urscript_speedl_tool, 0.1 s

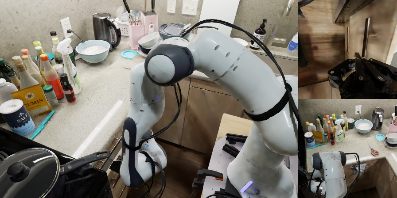R -107 892 509, -25 96 9, -89 -26 37, 0. Camera 674, 0 65 76, 100 0 0

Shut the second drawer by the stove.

speedl(in_tool([-0.001, 0.047, 0.020, -0.06, -0.01, 0.03]), a=5)
rq_move(255)
